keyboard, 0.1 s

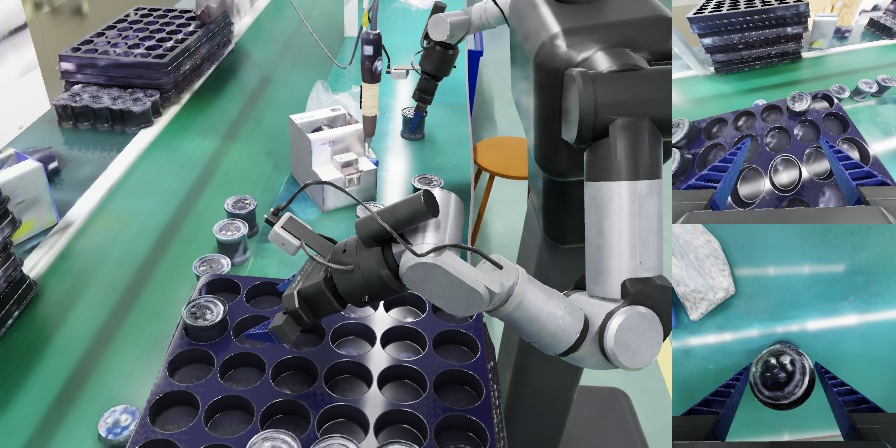R 210 793 1631, -34 94 8, 24 0 97, 92. L -100 618 678, -78 56 28, 35 3 94, 103. Camera 838, 0 57 82, 100 0 0

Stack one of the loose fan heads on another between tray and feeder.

R> x42
